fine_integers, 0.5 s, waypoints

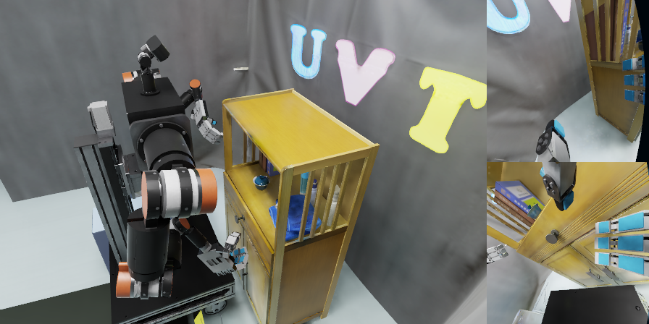R 227 -268 88, 64 76 -4, 0 6 100, 63, tips -100 -56 142, -115 -134 144, -87 -149 140, -61 -167 137. L 380 477 257, 93 0 -38, 0 -100 0, 144, tips -105 36 147, -157 205 127, -127 221 126, -95 234 127. Camera -69 -1056 1076, 31 76 -56, 93 -38 0
22668,-26807,8832,6386,18588,17571,6292,-9988,-5589,14158,-11514,-13441,14353,-8697,-14917,14003,-6104,-16712,13738,37988,47677,25716,-26076,108,-17497,14437,-10453,3552,14711,-15702,20473,12699,-12680,22147,12623,-9460,23447,12690

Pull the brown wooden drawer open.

23761,-14219,8687,10690,13585,22229,6505,-9999,-5668,14118,-11510,-13435,14352,-8681,-14892,13997,-6062,-16643,13722,37985,47676,25715,-26077,109,-17496,14449,-10454,3544,14712,-15702,20473,12699,-12680,22147,12622,-9470,23465,12679
